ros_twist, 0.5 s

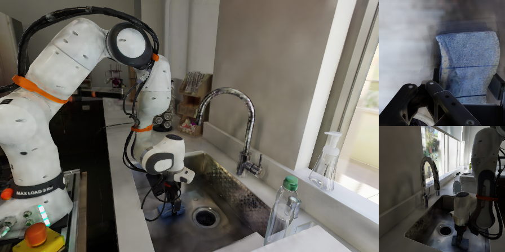R 429 -4 -156, 0 0 -100, 2 100 0, 64. Camera 169 -626 455, 44 84 -31, 89 -45 6

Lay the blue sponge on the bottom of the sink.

twist: {linear: {x: 0.001, y: 0.000, z: 0.000}, angular: {x: 0.00, y: 0.00, z: 0.00}}
gripper: {position: 0.066}
